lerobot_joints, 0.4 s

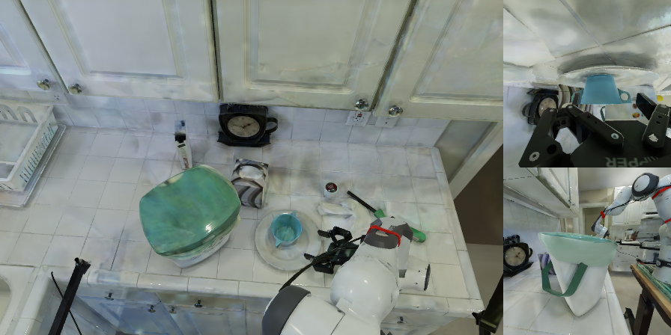R joints -11 23 -18 -120 73 105 -143, 565 -66 62, 34 80 -49, -92 39 0, 89. Camera 62 32 1136, 57 10 -81, 18 -98 0
{"j1.pos": -11.1, "j2.pos": 23.1, "j3.pos": -18.0, "j4.pos": -120.3, "j5.pos": 72.9, "j6.pos": 105.0, "j7.pos": -142.5, "grip.pos": 100}

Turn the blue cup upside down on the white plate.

{"j1.pos": -8.9, "j2.pos": 26.0, "j3.pos": -14.3, "j4.pos": -120.2, "j5.pos": 77.5, "j6.pos": 109.7, "j7.pos": -143.6, "grip.pos": 100}
